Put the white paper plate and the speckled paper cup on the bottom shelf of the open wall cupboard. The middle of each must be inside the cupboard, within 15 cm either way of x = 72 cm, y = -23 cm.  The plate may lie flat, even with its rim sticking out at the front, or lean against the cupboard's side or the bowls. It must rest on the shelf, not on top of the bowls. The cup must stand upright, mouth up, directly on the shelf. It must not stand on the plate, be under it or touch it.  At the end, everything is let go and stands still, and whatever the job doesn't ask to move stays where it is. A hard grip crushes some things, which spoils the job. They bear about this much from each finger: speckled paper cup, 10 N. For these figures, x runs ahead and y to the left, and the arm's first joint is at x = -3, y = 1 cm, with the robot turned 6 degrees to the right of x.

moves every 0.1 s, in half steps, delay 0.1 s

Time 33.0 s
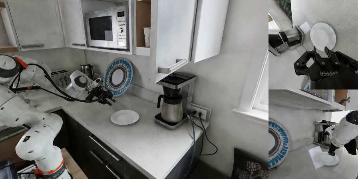C521 R457626505574567504433572519040e349541410

R465552527485512486500
R471540528488510487500
R475532527491508487500
R480526524492508486500
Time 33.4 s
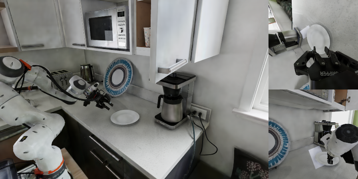C521 R452636506576564495437576514040e347544417

R480524524493508487500
R482520523496506488500
R485514523497506490500
R488508521499506491500
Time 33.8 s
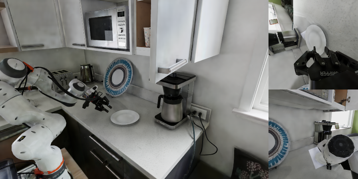C521 R449642508578561490439579510040e346548422

R488506521500506493500
R488506521501504492500
R488506521501504492500
R487506519501506492500
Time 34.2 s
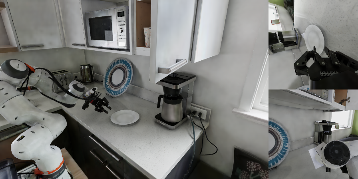C521 R448644509579560487441580508040e345550424

R488504518503506493500
R491498519504504495500
R493496517505504497500
R492494516505504497500
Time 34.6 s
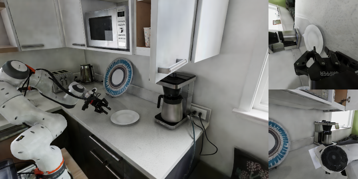C521 R447646509580558486442581506040e344552426

R492494516506504498500
R492494516506504498500
R492496513506504498500
R496498508
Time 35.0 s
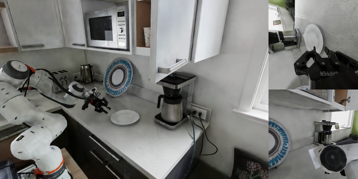C521 R447645510580558486443581508040e344552426

R498498504
hold
hold
hold
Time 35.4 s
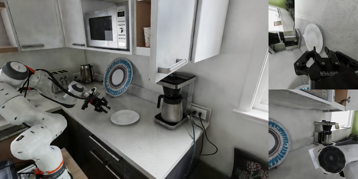C521 R446645511581557486444582510040e343553426

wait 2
R509516496
R517530493
R524542493
R528544495
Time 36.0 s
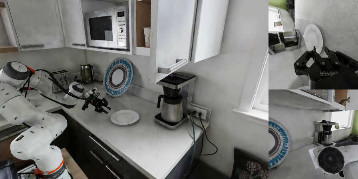C521 R447647510581557484444582510040e343554428

R526538499
R526528499503494500500
R523520498504494499500
R522516499504494499500
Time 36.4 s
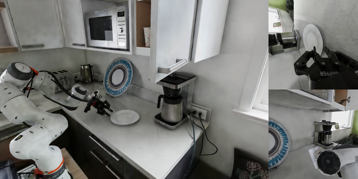C521 R451651509580557483444582510040e344556431

R514514500503494500500
R514512500503494500500
R516512501503494500500
R520510500504494502500
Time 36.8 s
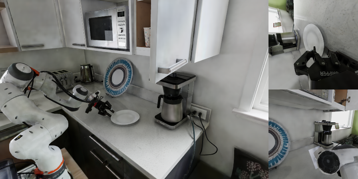C521 R454652509581557483444582510040e344556432

R517510500504494502500
R513510501503494500500
R507508500501494502500
R504508502501492502500
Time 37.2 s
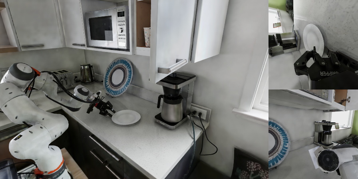C521 R456652508581557483444582511040e345557433

R501508502501492502500
R501508502501492502500
R501506502501494502500
R500504500
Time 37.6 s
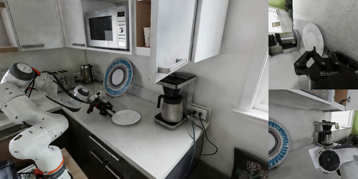C521 R456653509580557484444582511040e345557434

hold
hold
hold
R500496500
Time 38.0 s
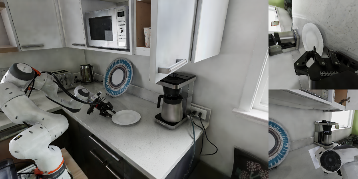C521 R456654509580558486443582510040e345557434

R499496498
R499496498
R499496498
R499496498
R502496499
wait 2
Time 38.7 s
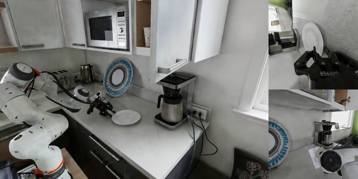C521 R456653509581557486443582510040e345557433

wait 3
R503502498
R510502497
R515502497
R513502498
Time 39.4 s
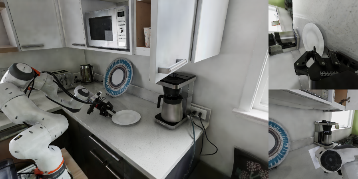C521 R457653508581557486444582510040e345557433

R511504502
R508504504
R506504505
R506504505
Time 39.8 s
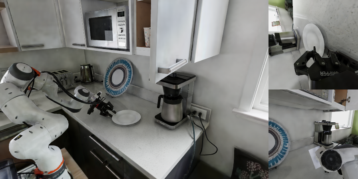C521 R457653508581557485444582510040e345556433

R506504505
R508504504
R505504504
R502504503
R500504503
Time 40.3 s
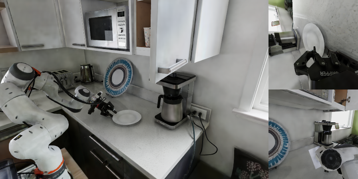C521 R458653508581557486444582510040e345556434

R497504502
R497502502
hold
hold
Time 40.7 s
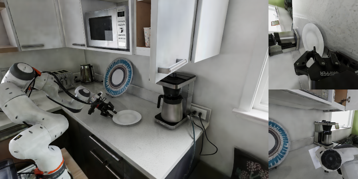C521 R458653508581558486443582510040e346557434

hold
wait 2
R500498503500500500460
R500498503500500500460
R500500500500500500463
